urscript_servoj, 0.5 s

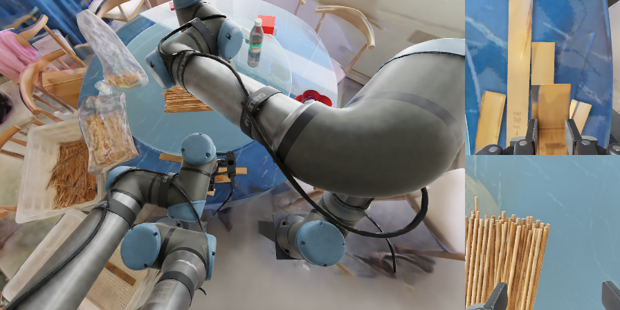R joints -47 -111 -83 -75 91 119, 553 91 206, 0 -1 -100, -97 -24 1, 88. L joints -102 -64 -147 -59 92 75, 222 75 88, 0 0 -100, -100 -6 0, 30. Camera 69 -10 763, 34 0 -94, -1 -100 -1
servoj([-0.8164, -1.9438, -1.4530, -1.3009, 1.5817, 2.0810]) # right
rq_move(0) # right
servoj([-1.7720, -1.1148, -2.5642, -1.0237, 1.5977, 1.3105]) # left
rq_move(169) # left

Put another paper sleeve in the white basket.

servoj([-1.0084, -1.7486, -1.6432, -1.3100, 1.5909, 1.6203]) # right
servoj([-1.1708, -1.0214, -2.5756, -1.1005, 1.5966, 1.4501]) # left
rq_move(254) # left
